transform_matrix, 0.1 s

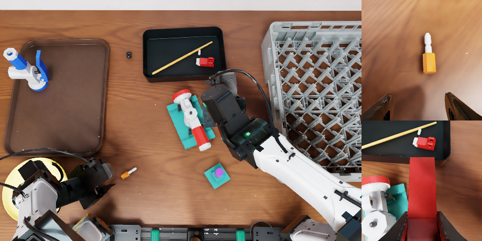R 350 -53 163, 71 9 -70, 13 -99 1, 23. L 157 250 43, 37 -55 -75, -84 -54 -2, 44. Camera 29 38 898, 34 1 -94, 1 -100 0
right matrix: 0.689 0.134 0.713 0.350 0.101 -0.991 0.089 -0.053 0.718 0.010 -0.696 0.163; gripper: 0.023
left matrix: 0.395 -0.842 0.368 0.157 -0.642 -0.539 -0.545 0.250 0.657 -0.021 -0.753 0.043; gripper: 0.044

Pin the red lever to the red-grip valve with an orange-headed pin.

right gripper: 0.013
left matrix: 0.394 -0.832 0.390 0.155 -0.586 -0.555 -0.591 0.235 0.708 0.004 -0.706 0.043
